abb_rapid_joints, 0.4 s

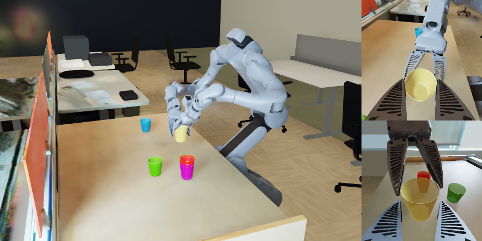R joints -47 -38 -23 -123 12 -35 56, 394 78 154, 11 86 -50, 99 -13 0, 92. L joints 44 70 9 -128 -34 39 -60, 394 94 203, 8 -70 -71, -99 -12 1, 78. Camera 980 1686 864, -32 -88 -34, -94 34 0
T_ROB_R: MoveAbsJ [-46.6,-37.9,-23.1,-122.8,12.3,-35.1,55.6], vmax, fine, tool0;
T_ROB_R: g_MoveTo 92.0;
T_ROB_L: MoveAbsJ [44.3,70.0,9.2,-128.2,-33.9,38.7,-60.2], vmax, fine, tool0;
T_ROB_L: g_MoveTo 77.6;

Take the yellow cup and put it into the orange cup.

T_ROB_R: MoveAbsJ [-57.2,-42.1,-10.1,-131.8,16.8,-38.7,53.7], vmax, fine, tool0;
T_ROB_R: g_MoveTo 94.0;
T_ROB_L: MoveAbsJ [61.4,73.3,-9.2,-124.8,-36.9,35.8,-59.8], vmax, fine, tool0;
T_ROB_L: g_MoveTo 73.8;
